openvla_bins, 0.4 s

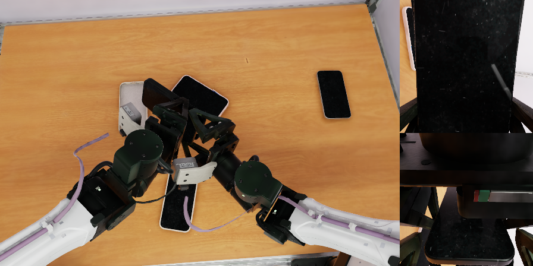R -16 -5 655, -64 -68 37, 20 -61 -77, 91. L -43 -33 667, 40 -64 66, 22 -63 -75, 75. Camera 816, -1 -35 -94

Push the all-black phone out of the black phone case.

127 129 127 128 128 128 255 128 128 128 128 128 128 165
